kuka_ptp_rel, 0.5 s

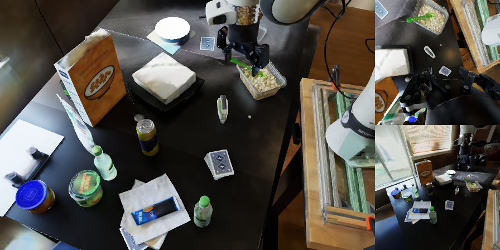R joints 5 -19 -15 -151 -7 126 -60, 366 -64 284, -12 0 -99, -83 54 10, 84. Camera 416 534 856, 10 -55 -83, -99 -17 0

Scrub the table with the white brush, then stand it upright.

PTP_REL {A1 1.66, A2 9.50, A3 -6.06, A4 -2.14, A5 1.23, A6 15.15, A7 -23.65}
